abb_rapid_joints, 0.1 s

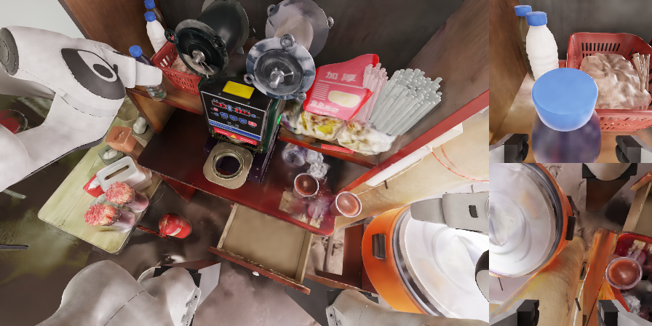R joints 16 -66 -26 -166 -34 110 -123, 277 -391 511, 17 -14 -98, 1 99 -14, 45. L joints -31 -13 41 -131 -39 160 106, 584 426 593, 71 -20 -67, -27 -96 1, 68. Camera 138 82 991, 42 4 -91, 11 -99 0
T_ROB_R: MoveAbsJ [15.9,-65.5,-25.6,-165.8,-33.7,110.1,-123.0], vmax, fine, tool0;
T_ROB_R: g_MoveTo 44.7;
T_ROB_L: MoveAbsJ [-30.5,-13.0,40.8,-131.2,-39.5,160.1,105.6], vmax, fine, tool0;
T_ROB_L: g_MoveTo 68.3;

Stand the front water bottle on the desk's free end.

T_ROB_R: g_MoveTo 45.6;
T_ROB_L: MoveAbsJ [-31.1,-11.5,41.2,-130.1,-39.8,160.5,105.8], vmax, fine, tool0;
T_ROB_L: g_MoveTo 69.0;
